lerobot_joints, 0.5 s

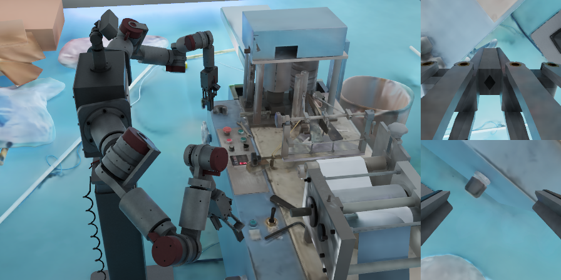R joints 136 -27 -87 -122 83 129 13, 328 -460 142, 33 3 -94, 59 -78 18, 83. L joints 27 55 -45 -102 -71 118 -26, 381 400 106, 3 3 -100, -67 -74 -4, 0. Camera 115 -1553 1267, 11 82 -56, 99 -14 0
{"right_j1.pos": 135.8, "right_j2.pos": -27.1, "right_j3.pos": -86.6, "right_j4.pos": -121.6, "right_j5.pos": 83.0, "right_j6.pos": 128.7, "right_j7.pos": 12.9, "right_grip.pos": 100, "left_j1.pos": 27.0, "left_j2.pos": 54.6, "left_j3.pos": -45.2, "left_j4.pos": -101.9, "left_j5.pos": -70.6, "left_j6.pos": 117.9, "left_j7.pos": -26.0, "left_grip.pos": 0}

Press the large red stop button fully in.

{"right_j1.pos": 135.8, "right_j2.pos": -27.1, "right_j3.pos": -86.6, "right_j4.pos": -121.6, "right_j5.pos": 83.0, "right_j6.pos": 128.7, "right_j7.pos": 12.9, "right_grip.pos": 100, "left_j1.pos": 22.0, "left_j2.pos": 63.6, "left_j3.pos": -34.3, "left_j4.pos": -86.0, "left_j5.pos": -64.6, "left_j6.pos": 105.1, "left_j7.pos": 12.7, "left_grip.pos": 0}
